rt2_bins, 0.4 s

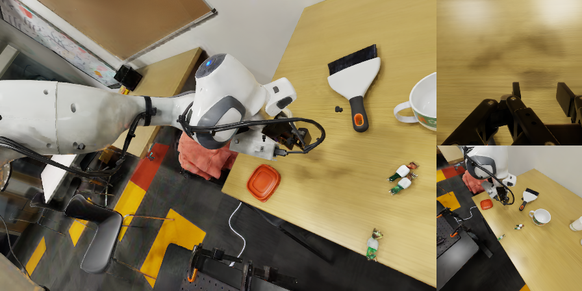R 531 -199 101, -1 -1 -100, 28 96 -2, 46. Camera 239 -514 631, 37 72 -59, 26 -69 -67

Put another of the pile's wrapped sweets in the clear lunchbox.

0 93 98 119 129 128 140 121
